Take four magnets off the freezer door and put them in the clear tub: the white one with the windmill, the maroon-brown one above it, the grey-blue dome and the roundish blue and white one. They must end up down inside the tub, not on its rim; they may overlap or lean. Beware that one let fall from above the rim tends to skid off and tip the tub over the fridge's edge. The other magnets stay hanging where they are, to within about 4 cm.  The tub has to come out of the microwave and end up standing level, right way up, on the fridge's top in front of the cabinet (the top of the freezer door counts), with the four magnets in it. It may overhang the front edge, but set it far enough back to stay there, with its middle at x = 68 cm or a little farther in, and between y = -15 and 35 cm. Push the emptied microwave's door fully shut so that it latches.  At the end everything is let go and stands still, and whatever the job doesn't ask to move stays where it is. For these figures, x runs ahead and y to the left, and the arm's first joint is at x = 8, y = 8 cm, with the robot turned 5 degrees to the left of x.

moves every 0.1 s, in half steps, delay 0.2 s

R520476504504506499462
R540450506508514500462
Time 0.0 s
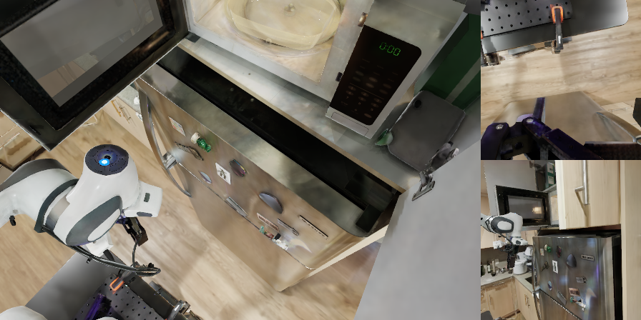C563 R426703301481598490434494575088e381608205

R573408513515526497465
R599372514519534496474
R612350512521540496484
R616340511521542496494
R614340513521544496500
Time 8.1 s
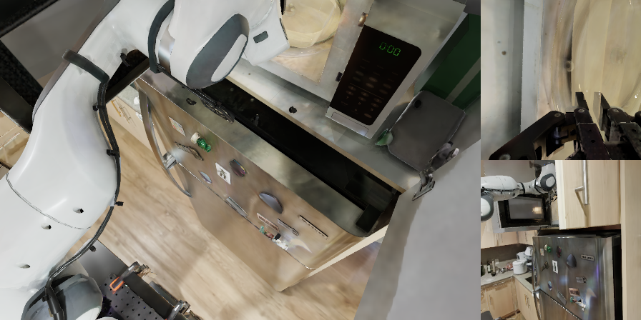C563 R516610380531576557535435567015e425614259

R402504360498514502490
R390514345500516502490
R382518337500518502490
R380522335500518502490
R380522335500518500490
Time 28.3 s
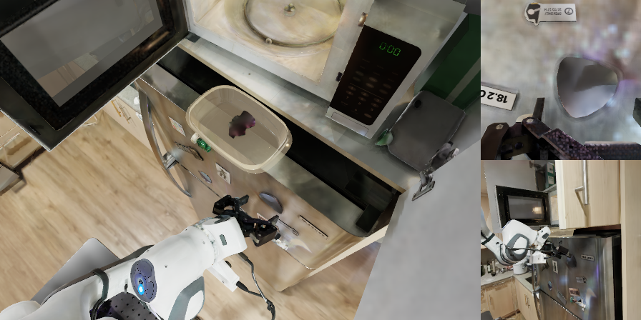C563 R515683310562556555425523562088e400603217

hold
hold
hold
hold
hold
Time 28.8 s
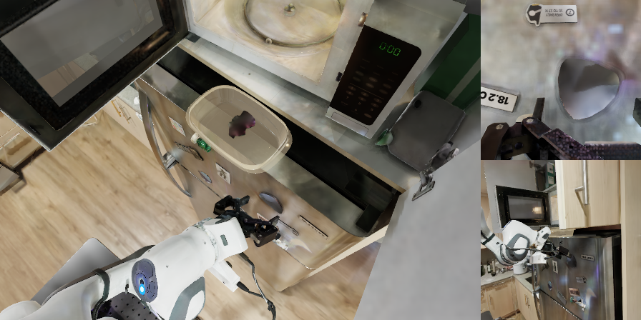C563 R515684310562556554425523562088e401603218

hold
R506520509498500498500
R514538519
R525554529497500495500
R531562537
R534552535
R533538531
R527518520
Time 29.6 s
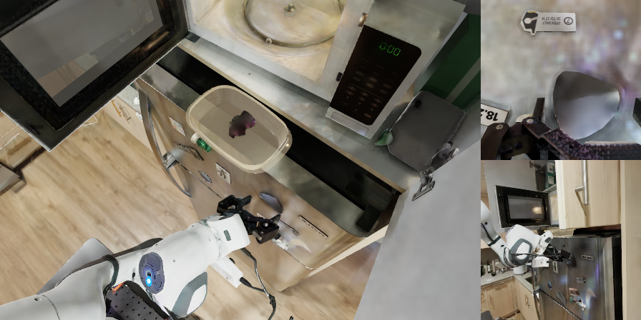C563 R517691313563557553425525561088e404603226

R518504510
R511496504
R506494501
R504494501
R502494502
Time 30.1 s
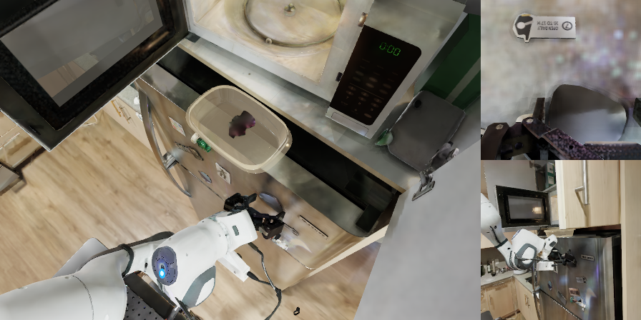C563 R521695316562557553425525561088e410604232

R502498502
hold
hold
R498502498
R496502497
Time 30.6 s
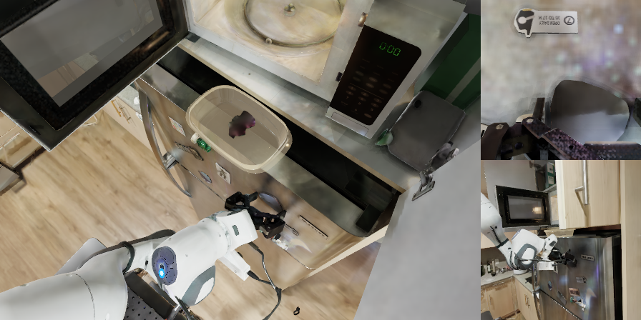C563 R521694317563556554425525562088e411604232

R496500497
R496500497
R496500497
R496500497
R496500497500500498475
R496500497500500498475
R496500499500500500477
R498500502500498500486
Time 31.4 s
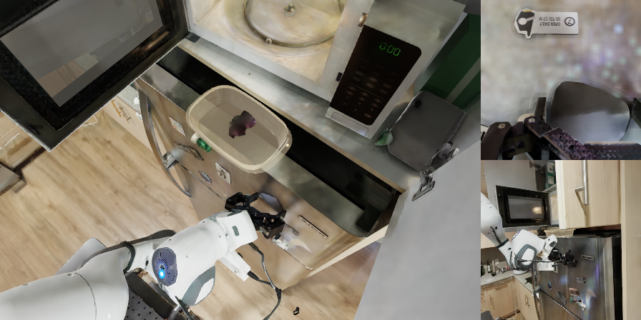C563 R521694316564555554426526562081e411604232

R500498500500500500487
R500498500500500500487
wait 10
R481480484
R462464468
R435432448499504506490
R410412429500512512490
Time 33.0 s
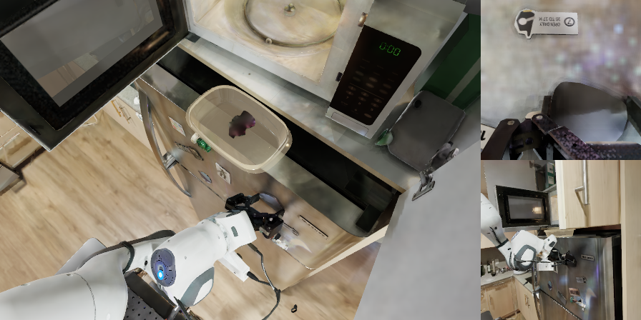C563 R521694316564555554426526562076e411604232

R404390432502522521490
R402378441505528527490
R405376456505532534490
R413378464507536538490
R423378476506536542490
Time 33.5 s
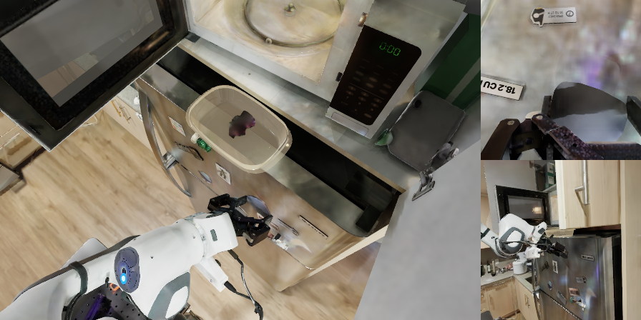C563 R510677307564561547430521568076e389605213

R433372487502534543490
R443366501497528544490
R451360512493522545490
R462364527487510544490
R472368539483502544490
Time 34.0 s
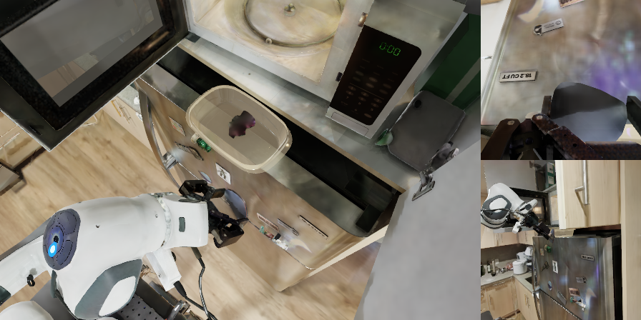C563 R496653300557575535442506581076e375613197

R490390561479492543490
R507408579475486542490
R528438602474480540490
R546460617472478539490
R559484630472478537490
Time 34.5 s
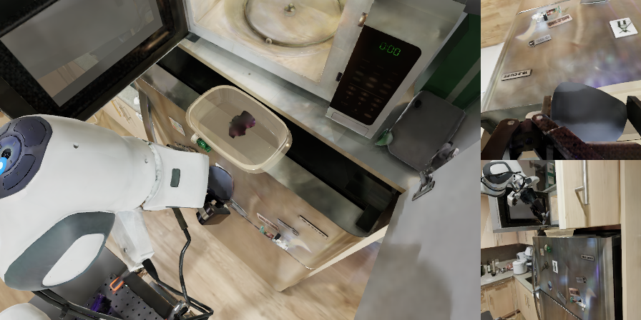C563 R489630302538589526442501582076e384608204

R566500636472480535490
R567510634473480531490
R564514627476480530490
R558528618476482528490
R553542611478482528490
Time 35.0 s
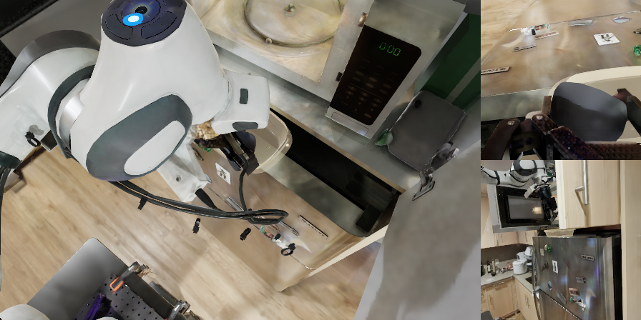C563 R497628319517598513434501575076e405604231

R543570592479486524490
R536594575481488523490
R524600552484492519490
R513592535489494516490
R503568523491496513490
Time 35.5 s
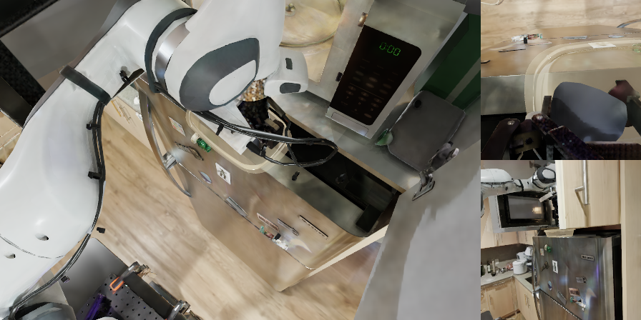C563 R504639333502600500428502570076e423611254

R497550516496496511490
R493530513498496508490
R492520511501496506490
R492514511501498506490
R490514510501498506490
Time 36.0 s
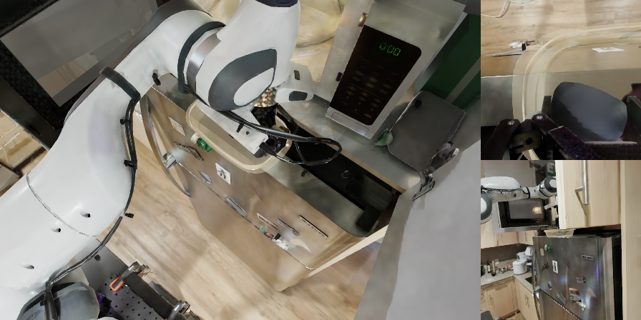C563 R507650335498600494428502569076e427615260

R490514510501498506490
R490514510501498506490
R492514509501498506490
R495512505
R497506504
hold
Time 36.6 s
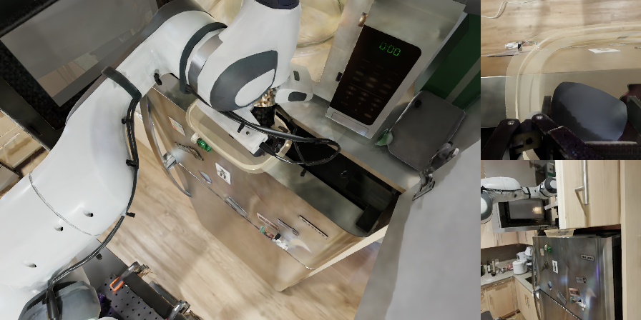C563 R506651336496600495427500569076e428615260

hold
R500496500
R500496500
R500496500
R500496500
R500496500
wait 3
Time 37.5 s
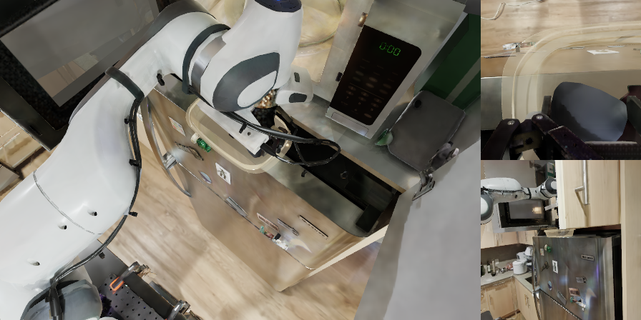C563 R505652337495600495427500568076e428615260

hold
hold
R500500500500500500514
R500500500500500500512
R500500500500500500512
R502500500500500498505
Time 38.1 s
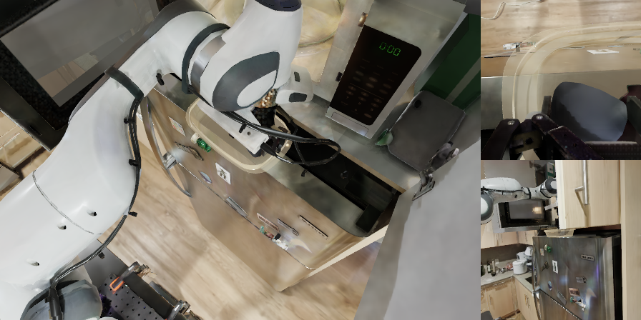C563 R505651336495600495427500568080e428615260

R500470500506500493500
R498440498511502488500
R487406485518504481500
R475384473526506475500
R456404454526506473500
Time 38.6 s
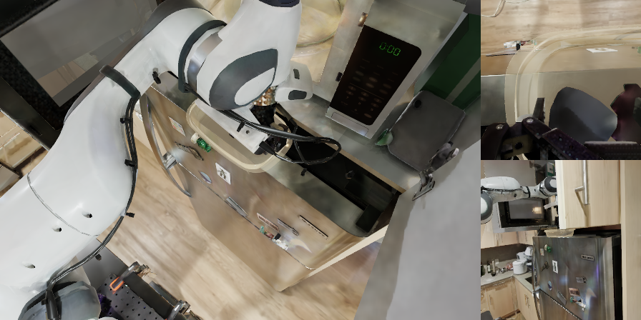C563 R505648336497600497427500568088e427614258

R437436438524504474500
R420480423521502478500
R409510416518502479500
R404540417518500479500
R402558421521498478500
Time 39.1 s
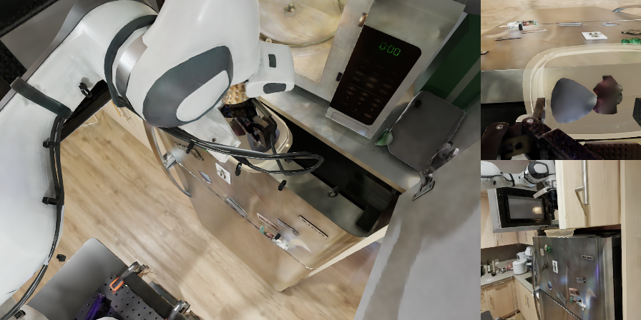C563 R499629329510599513427499568088e414606242

R411588437521496476500
R420612451524496474500
R435644477524496472500
R448668496526496473500
R461682512526496471500
